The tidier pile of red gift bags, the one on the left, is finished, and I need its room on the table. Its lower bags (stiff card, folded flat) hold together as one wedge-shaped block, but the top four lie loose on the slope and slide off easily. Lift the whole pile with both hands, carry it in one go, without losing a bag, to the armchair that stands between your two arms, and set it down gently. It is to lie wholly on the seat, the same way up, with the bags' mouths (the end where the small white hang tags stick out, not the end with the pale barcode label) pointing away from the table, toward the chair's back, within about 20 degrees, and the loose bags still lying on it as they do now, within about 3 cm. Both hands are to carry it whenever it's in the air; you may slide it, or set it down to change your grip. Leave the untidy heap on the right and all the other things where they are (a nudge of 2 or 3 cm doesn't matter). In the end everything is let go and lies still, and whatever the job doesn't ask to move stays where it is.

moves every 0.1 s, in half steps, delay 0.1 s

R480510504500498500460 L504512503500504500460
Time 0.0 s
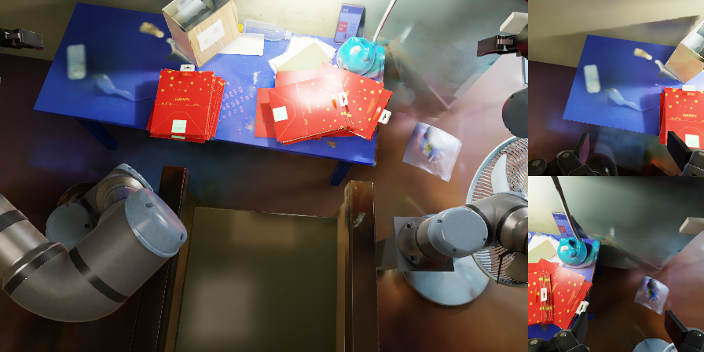C571 R628677387499589545600501500087 L361673387501589547600499501088

R459522509500494500460 L509524507498508500460
R420542518498486500460 L516546514498518500460
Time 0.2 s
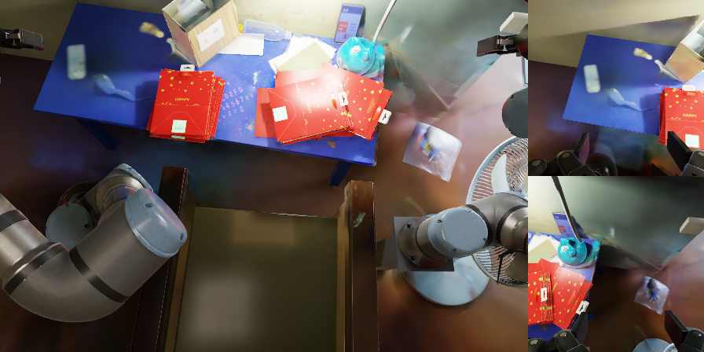C571 R627677387499590544600501500087 L361674387501589546600499500088

R386556524496478500490 L525562521496528500490
R346572529494468499460 L533580526494540501460
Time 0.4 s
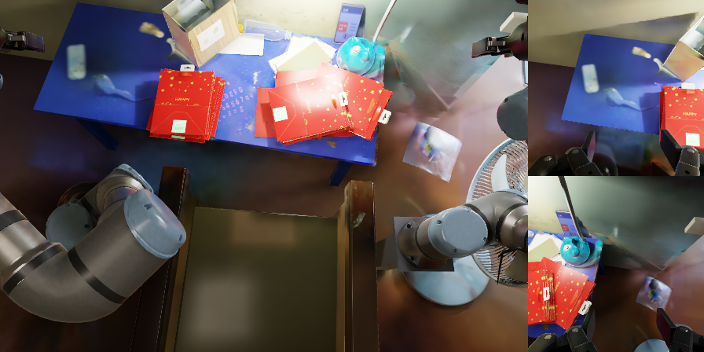C571 R622680388498590544600501503058 L362677388503589546600499496062

R319582532492460499460 L540594531492550501460
R298588531492452497460 L545600535490558503460
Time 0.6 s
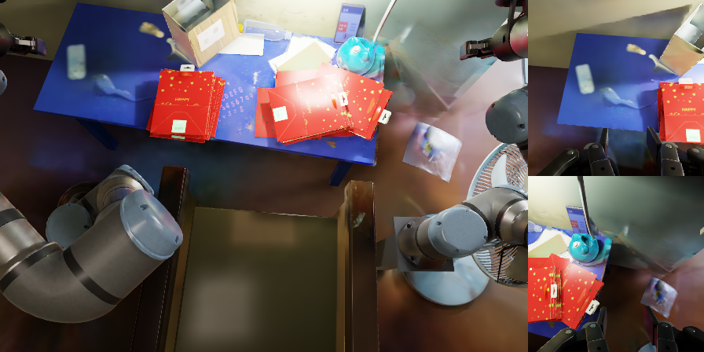C571 R613684390495590543599501510047 L364682390506590544599499488047

R286588530492446497460 L549604536490566503460
R279588525490440497465 L551602536490570503461
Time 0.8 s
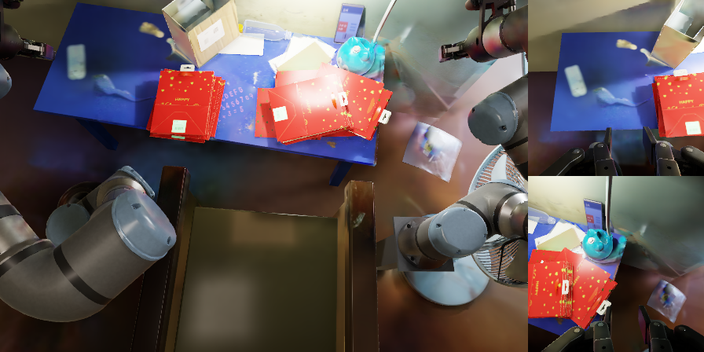C571 R600689392491591540598501520020 L366688392511591541597499476026

R275588523489438495479 L553602536491574505474
R273586520489434495492 L553600534491578505488
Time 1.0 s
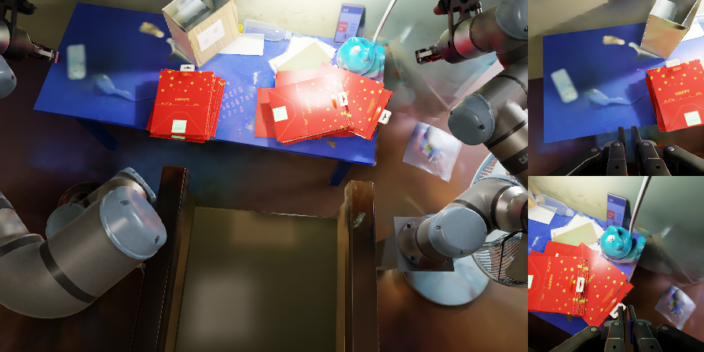C571 R587694394487592537595500532006 L369694394516591537592499461008

R270586518489434495493 L554600534491580507492
R270584516489432493500 L554598534491580507500
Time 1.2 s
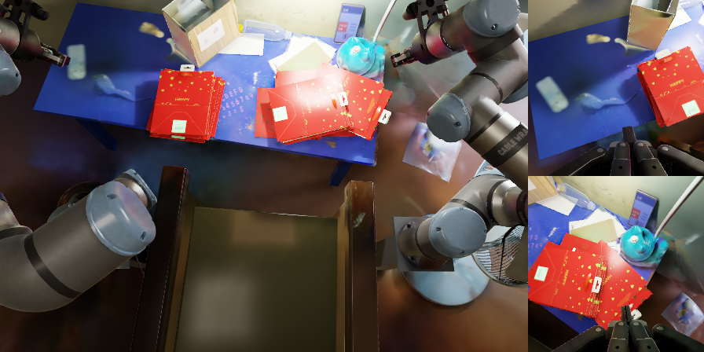C571 R574700395483593533589500545000 L372700396521592532585499447000

R270582516489432493500 L552596532491582509500
R270582514491432493500 L552596532491580509500
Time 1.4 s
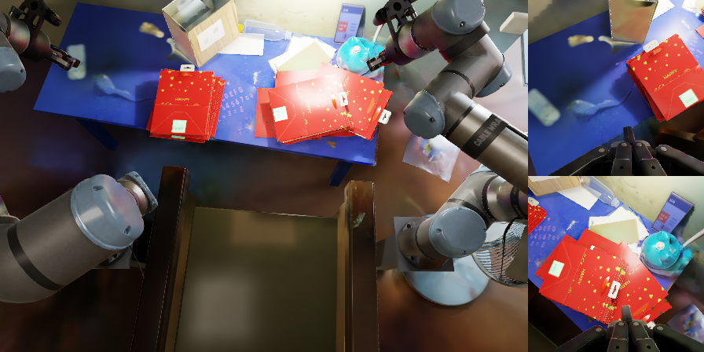C571 R560705396480594528582500557000 L376706398524593526575499433000

R272584514491432493500 L552594532491580511500
R272586512493432491500 L552594532493580511500
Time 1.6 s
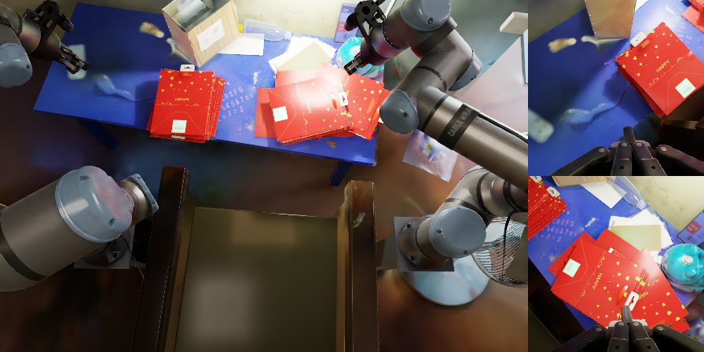C571 R546710397478595523573500568000 L379712400527594520562499422000

R272588510493434491500 L550592532495578511500
R273590508495436491500 L550592530495576511500
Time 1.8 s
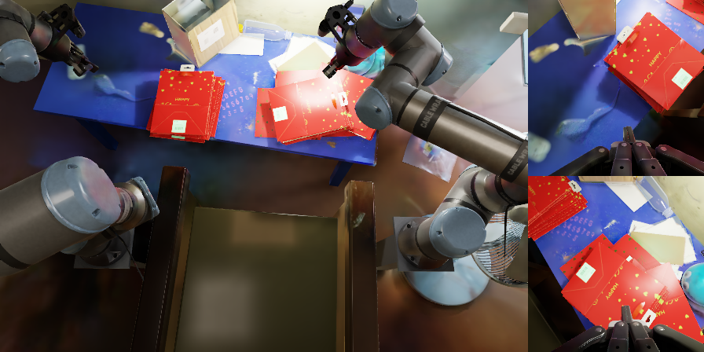C571 R533715398477596518563500578000 L382718402527595514549499413000

R275592507495438491500 L550592530497574510500
R277596505495440491500 L548594528497572512500
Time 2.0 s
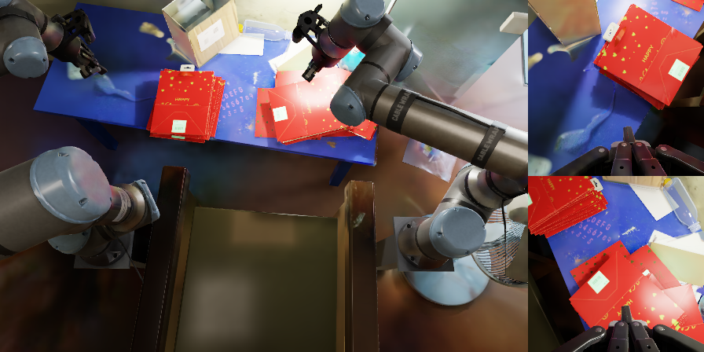C571 R519720399477596514552500585000 L385723404527596509534499406000

R277600505495442493500 L548594528499568512500
R279606503497446492500 L546596529499564510500
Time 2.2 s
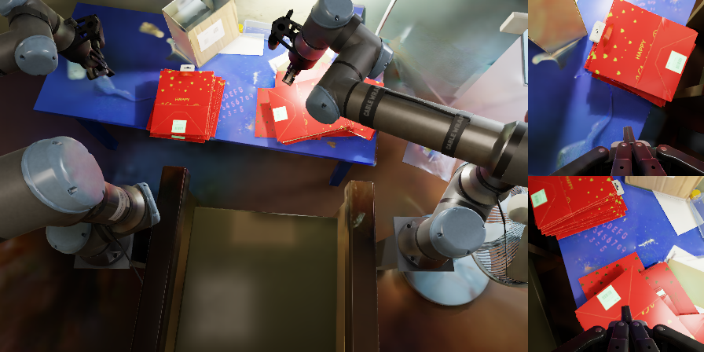C571 R506726399478597510541500591000 L388729405526596505520499402000

R281610503497450492500 L546596527499560510500
R299606500497458494500 L543590523501550508500
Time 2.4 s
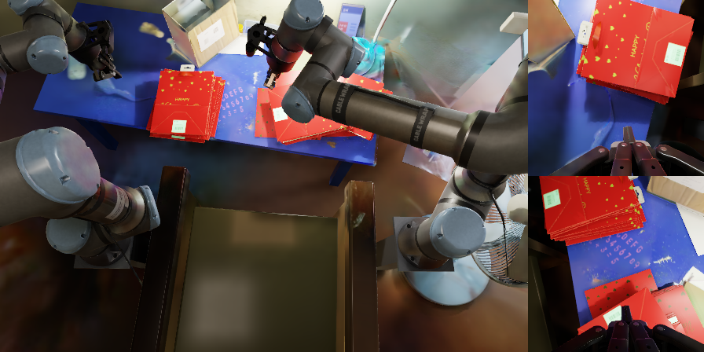C571 R493732400478597507531500595000 L390735407524597501507500400000

R317600500499466494500 L539584519501544506500
R351586498500476496500 L532570516501532506500
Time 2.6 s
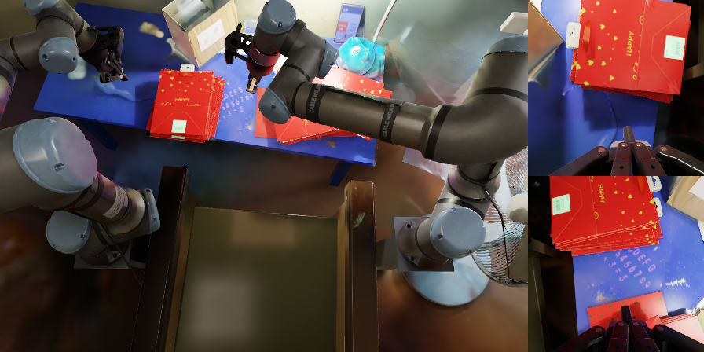C571 R480738400479598505522500597000 L393740409523597499496500400000

R379572499500482498500 L526558513500526504500
R419550498500490498500 L517540508500516504500
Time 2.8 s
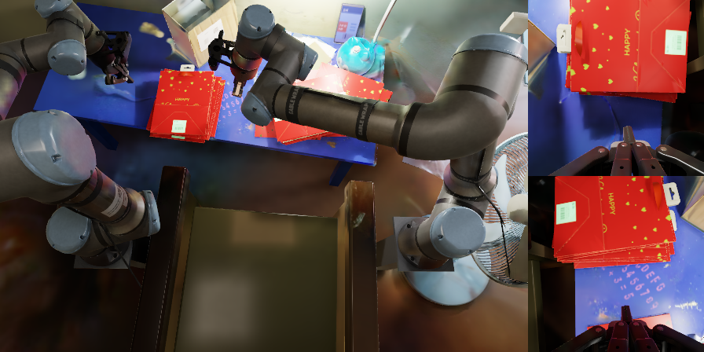C571 R472743400480598504518500598000 L395744410522598498490500401000

R449532498500494500500 L511526505500510502500
R472518499 L504514503
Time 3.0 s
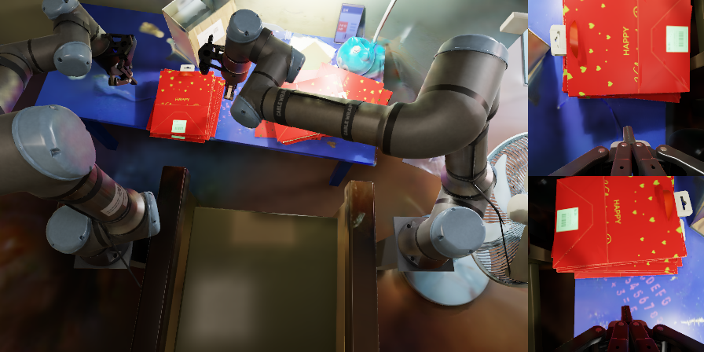C571 R467746400480598503516500599000 L396746410521598497487500401000

R486510500 L502508502
R492504499
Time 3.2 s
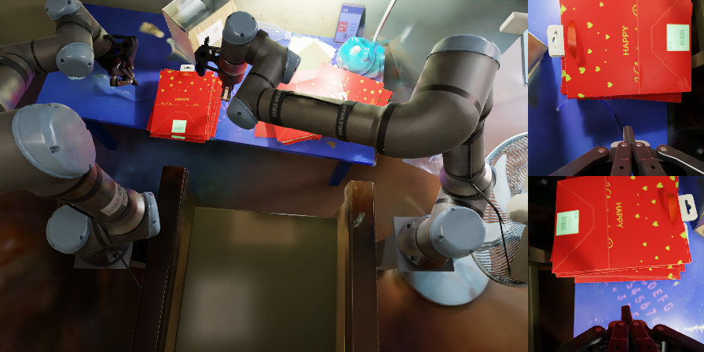C571 R466747400480598503515500599000 L396747410521598497486500401000

R494502499
R496500499
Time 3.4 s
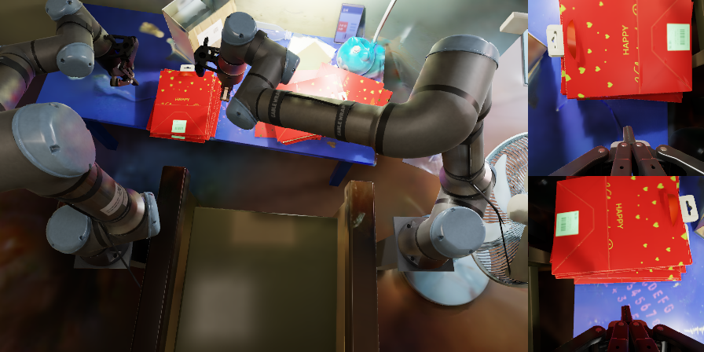C571 R466747400480598503515500599000 L396747410521598497486500401000

hold
hold
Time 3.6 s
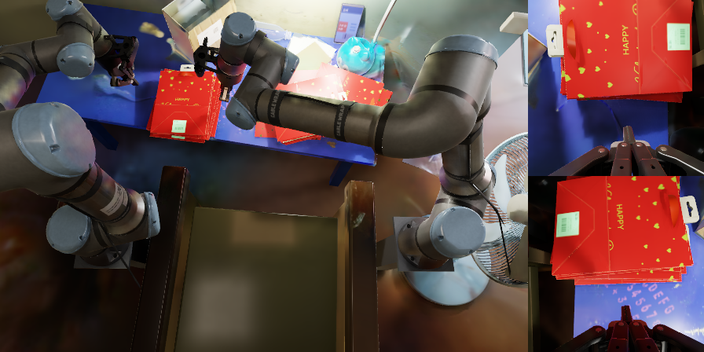C571 R465747400480598503515500599000 L396747410521598497486500401000

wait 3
R502516500 L500516498
R502530498 L501532496
R503558496 L501564494
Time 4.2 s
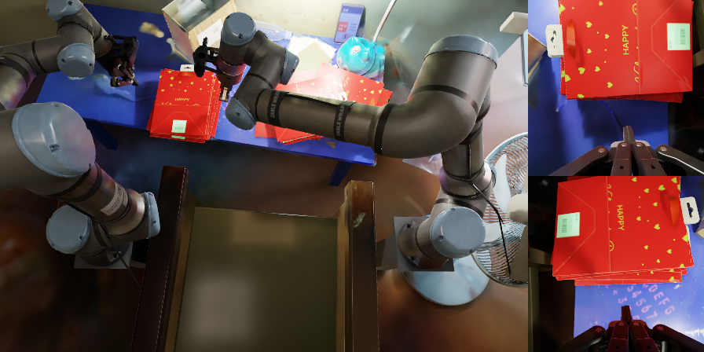C571 R465748400479598503515500599000 L396748410521598497485500401000

R505582493 L503588492
R503596494 L501606492
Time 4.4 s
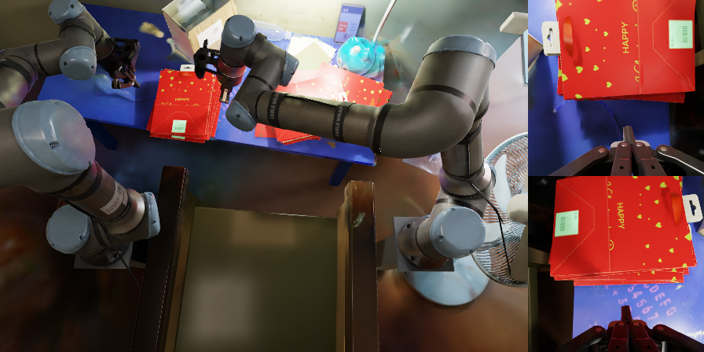C571 R465751399479598503515500599000 L396752410521598497485500401000

R503606494500498498500 L501616494
R496594497 L509604493
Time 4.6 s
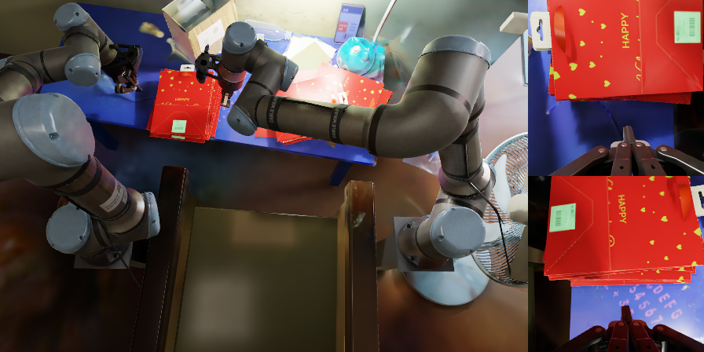C571 R465757399479598503515500599000 L396759409521598497485500401000

R488580499 L515588494
R478558503 L525564493
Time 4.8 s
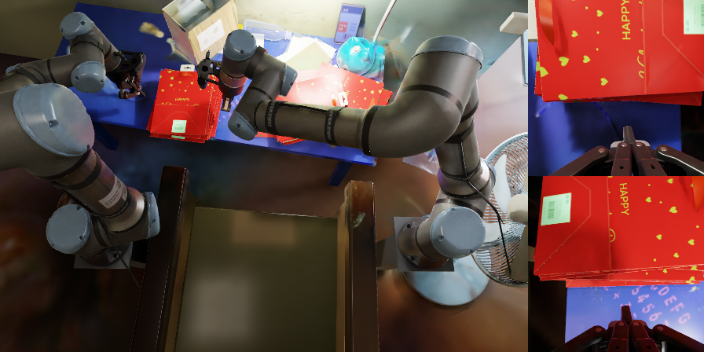C571 R465763399480598503514500599000 L397765409521598497485500401000

R472542503 L532546494
R470526506 L532530494
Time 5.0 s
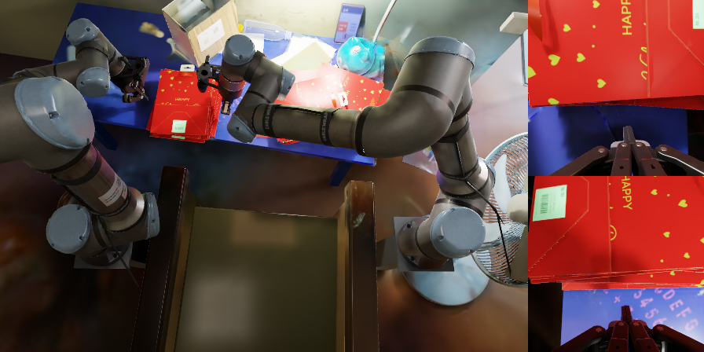C571 R464766399480598503514500599000 L398769409520598497485500401000

R470516506 L532518496
R472510505 L528510497
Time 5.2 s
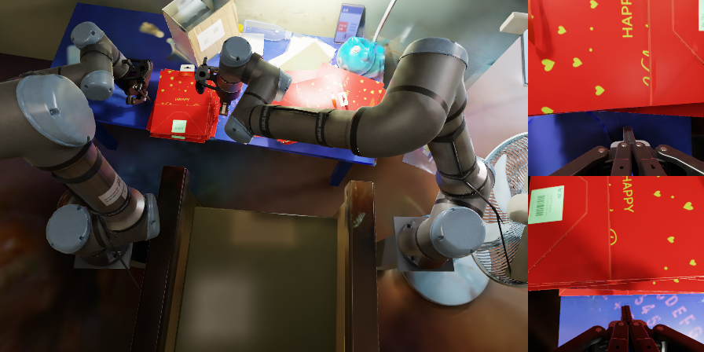C571 R462768399480598503514500599000 L400771408520598497485500401000

R474506505 L526506497
R482504504 L520502498
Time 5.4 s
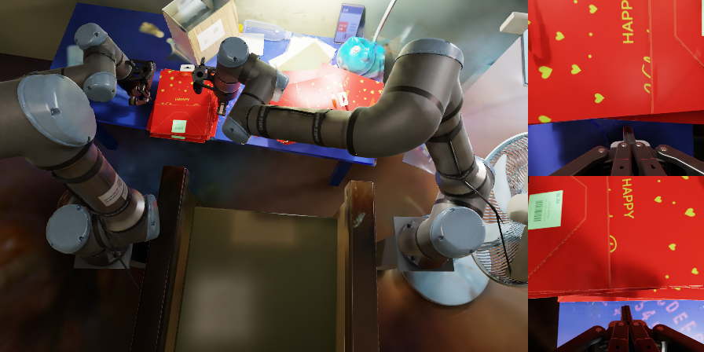C571 R460768399480598503514500599000 L402771408520598497485500401000

R488504501 L514502498
R494502501 L508500499
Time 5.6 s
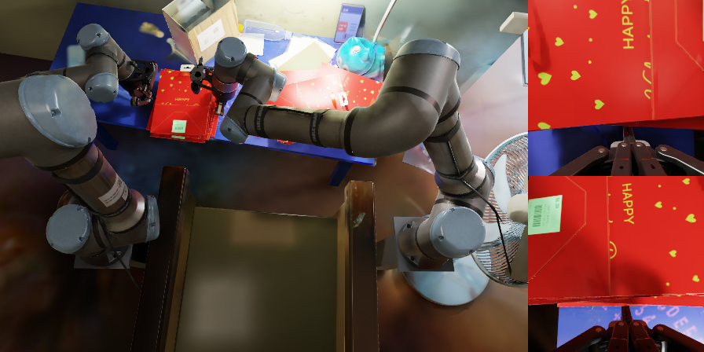C571 R459768400480598503514500599000 L403771408520598497485500401000

L506500499
L506500499
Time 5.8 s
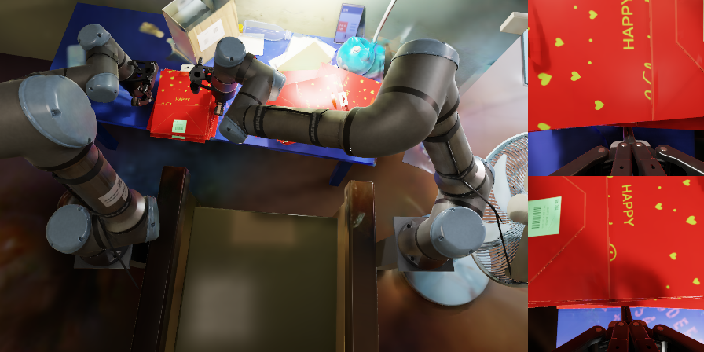C571 R459768400480598503514500599000 L403771408520598497486500401000

L506500499
L506500499
L506500499
L506500499
L506500499
L506500499
L504500500
L504500500
L504500500
L504500500
L504500500
L504500500
L504500500
L504500500
L504500500
L504500500
L504500500
L504500500
L504500500
L504500500
L504500500
R491500495500506500500 L500500504500504498500
R485500490500512500500 L495500509500510498500
R471500479500522500500 L486500518500520498500
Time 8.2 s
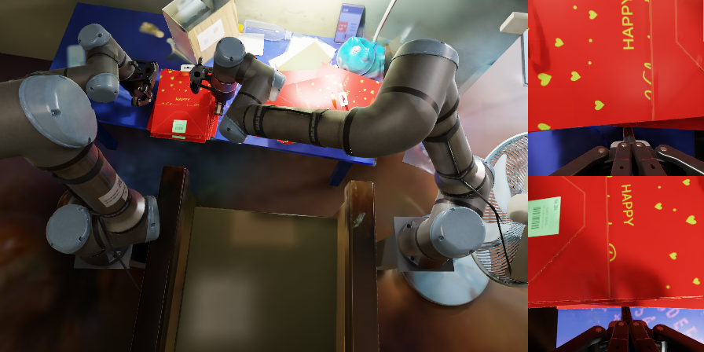C571 R459768400481598503515500599000 L403771408520598497485500401000

R458500471500530500500 L477500527500530498500
R443500459500540500500 L470500538500540498500
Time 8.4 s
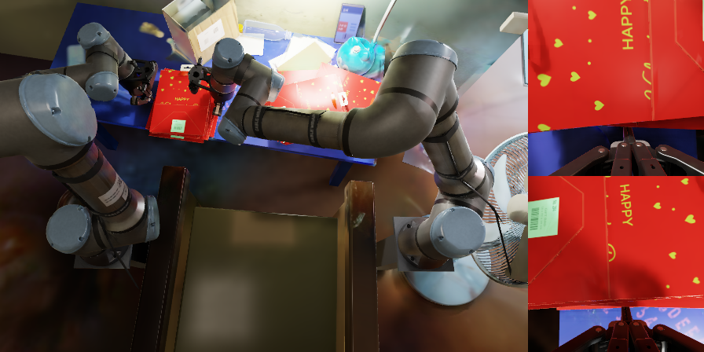C571 R457768399481598504520500598000 L402771409520598496480500402000

R430500452500550502500 L467500546500550500500
R421500447500556502500 L468500552500556500500
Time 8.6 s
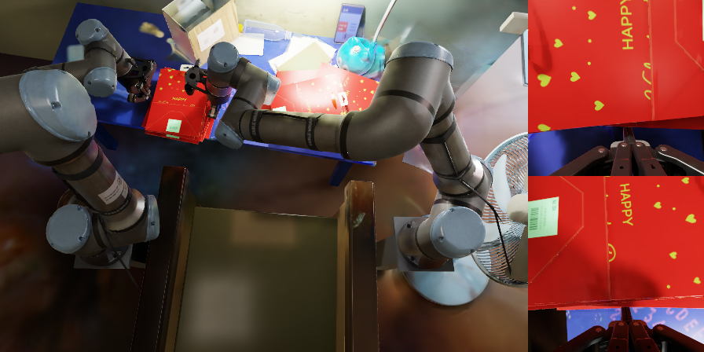C571 R454769396482598506529500596000 L399771412520598494472500404000

R417498446500560502500 L470500554498560500500
R413498446500564502500 L479500555498564498500
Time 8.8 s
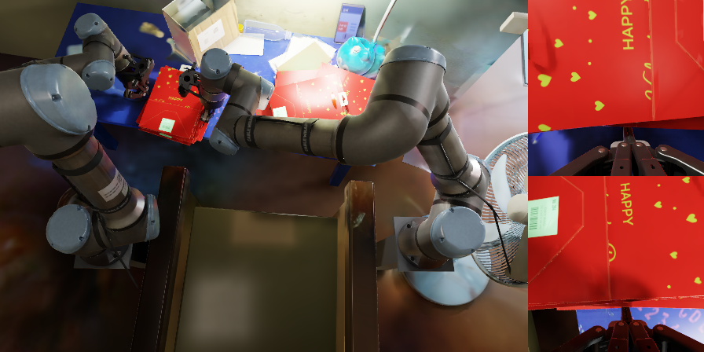C571 R449769393482598508540500592000 L397771415518598492460500408000

R411498448500566502500 L484500554498566498500
R409498451500568500500 L492500553498568498500
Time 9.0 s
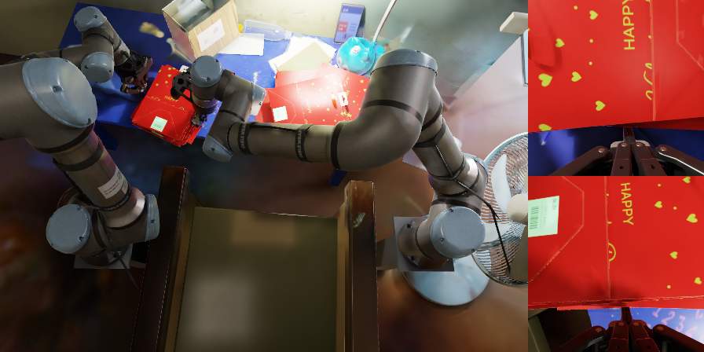C571 R444769389483598510552500586000 L396771419517598490448500414000

R410498453502568500500 L500500552498568498500
R408498457502570500500 L508502549498570498500
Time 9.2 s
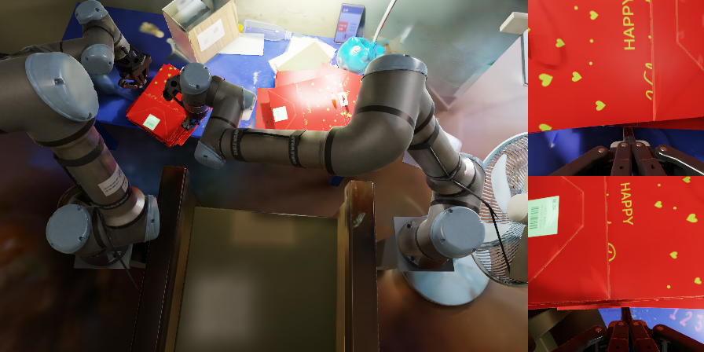C571 R439769386485598512563500577000 L395771422516598487437500423000

R409498461502570500500 L516502546498570498500
R411498467502572502500 L523502543500570498500
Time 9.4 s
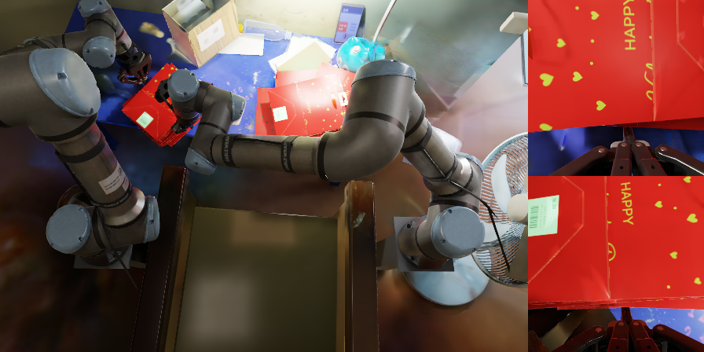C571 R433769383487598514574500567000 L395771425514598485426500432000

R412498470502572502500 L529502541500572500500
R414498476502572502500 L539502536500572500500
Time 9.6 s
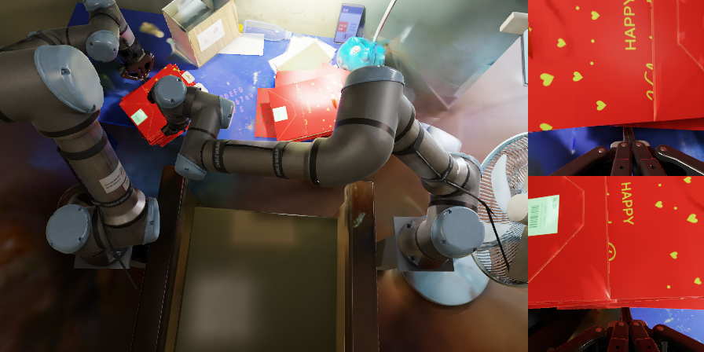C571 R428769381489598516583500556000 L397771428511598483417500444000

R417498480502572500500 L544502533498572500500
R422498485502570500500 L550502528498570500500
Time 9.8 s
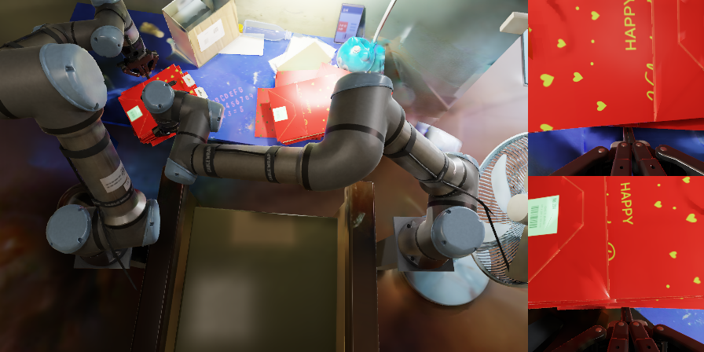C571 R423769379492598518590500543000 L399771431509598482410500457000

R443498493502554500500 L541500519498554500500
R462498499500536500500 L529500510498536500500
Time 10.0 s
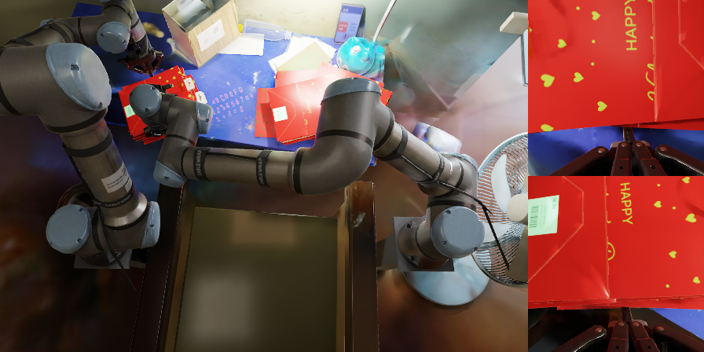C571 R418769378494598519596500529000 L402771432506598481404500471000

R480500502500522500500 L517500504498520500500
R490500503500512500500 L510500501498510500500
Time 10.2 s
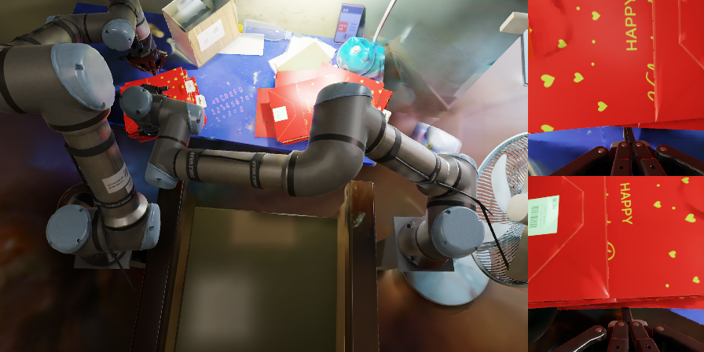C571 R416769378496598519597500523000 L403771433504598480403500477000

R497500504 L506500499
R499500504
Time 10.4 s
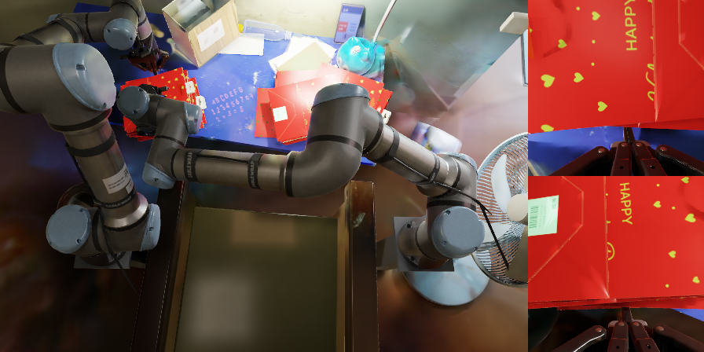C571 R415769378496598519598500521000 L404771433504598480402500479000

R500500504
R500500504
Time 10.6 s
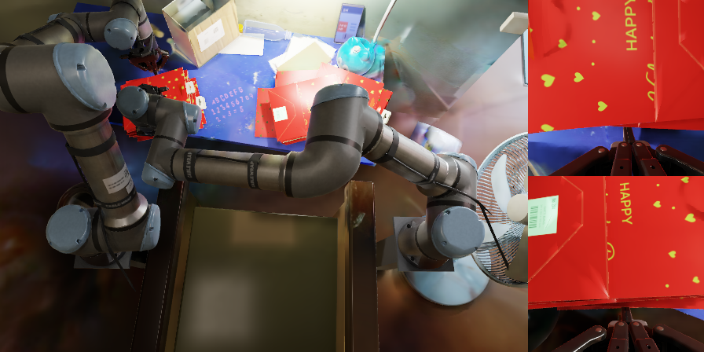C571 R415769378496598519598500520000 L404771433504598480402499479000

R502500504
R502500504
R508500499 L499500504
R511498493 L497500510
R520490483 L495490523
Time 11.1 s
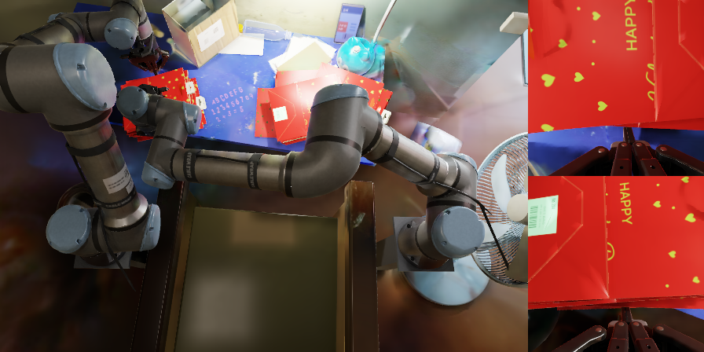C571 R416769378496598519598500520000 L404771433504598479402499479000

R525480475 L494482533
R530460468502494502500 L484460536500494498500
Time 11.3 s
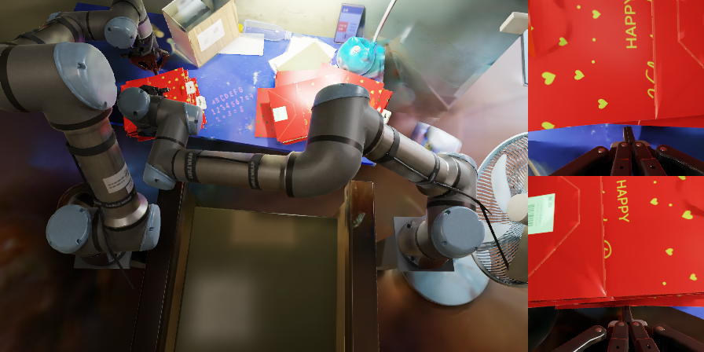C571 R417769377496598519598500520000 L404771435504598479402499479000

R536446467502488502500 L476442537500488498500
R554428481504466501500 L452422520498466498500
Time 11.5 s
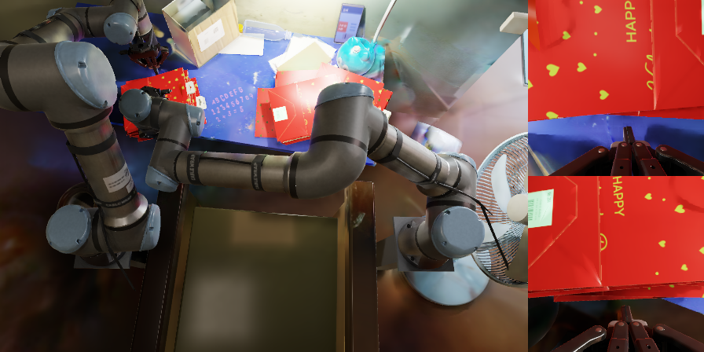C571 R419767375496598519598500521000 L403768437504598479402500479000

R570416493506446503500 L432408502498446498500
R585414516508426503500 L411404481496426499500
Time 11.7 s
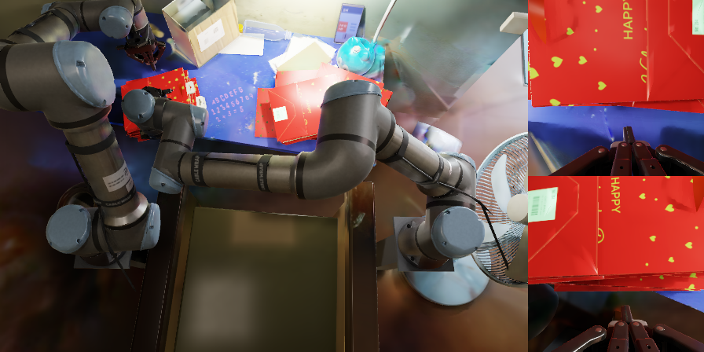C571 R422762373494598520596500528000 L400764438506598479404500472000

R594416531511414505500 L399406462496412497500
R597428553511406507500 L394418444496404497500
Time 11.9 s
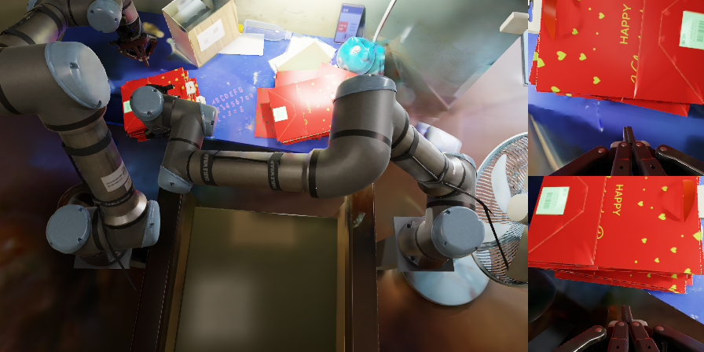C571 R427757374490597520590500544000 L395758437510597479410500457000

R597438565511400507500 L395430430495400495500
R592452579509398509500 L401446415495398495500
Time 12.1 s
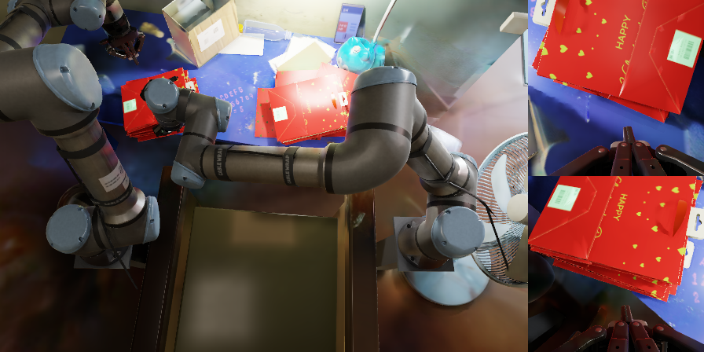C571 R432753377485597520579500561000 L388753433514597481421500439000

R588464590509398509500 L408460404495396495500
R579476603507398511500 L418474393497396492500
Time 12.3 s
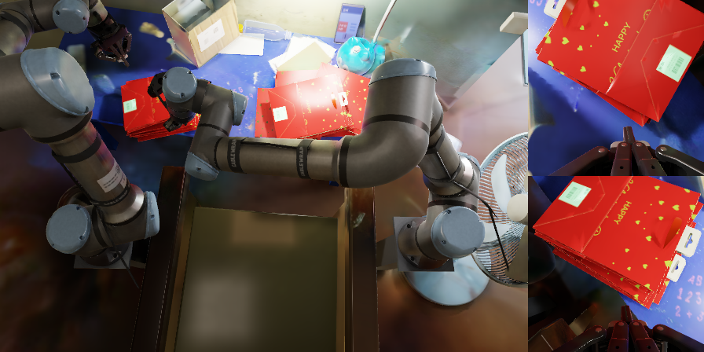C571 R438750382479596517564500577000 L382750428519597483435500424000

R572484610507396511500 L428484386497396492500
R559490620506396513500 L443492378499396492500
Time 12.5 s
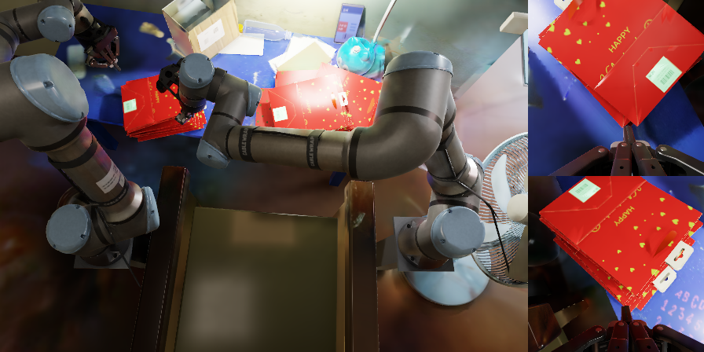C571 R442749388474596513546500589000 L377749421524596487453500412000

R548494625504396514500 L454496371499396492500
R533496621504404514500 L469498375499402494500
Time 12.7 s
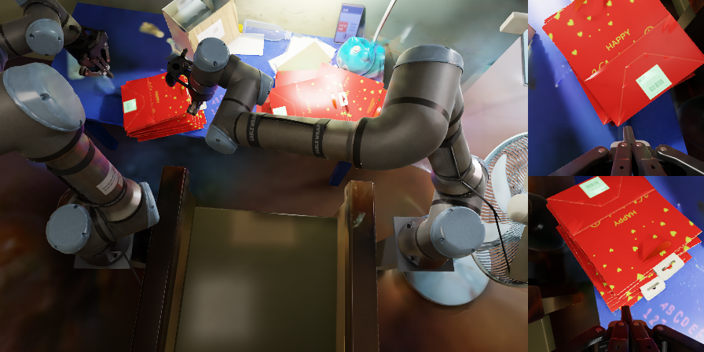C571 R446748395469595508526500597000 L374748414527596493473500404000

R520500616501412512500 L479498382499410494500
R512502597501428510500 L490500402499426494500
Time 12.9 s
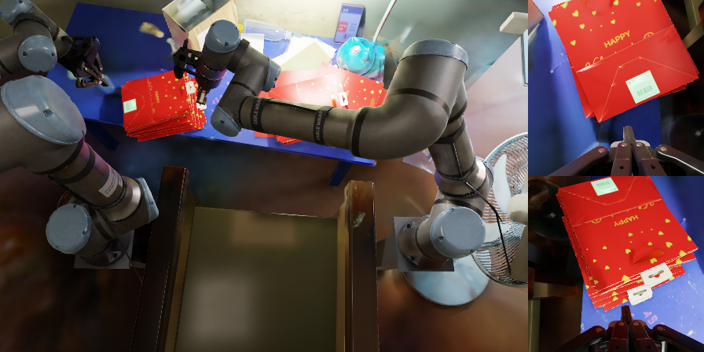C571 R447748402466594502506500600000 L372748406529596498494500400000

R506502580501442508500 L496500420501440496500
R503502554501460506500 L499500446501458496500
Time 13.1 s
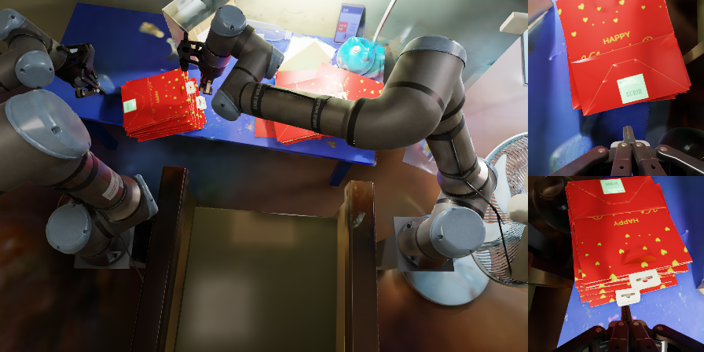C571 R448748408464593497491500600000 L371748400530595503509500400000

R502502534500476504500 L500500466502474498500
R502502520500488502500 L500500482500486500500
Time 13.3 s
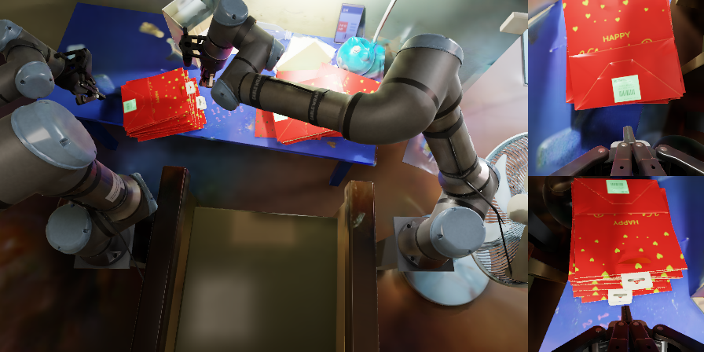C571 R448748411463593494483500599000 L371748397531595505517500401000

R501502512 L499500492500492500500
R503500506
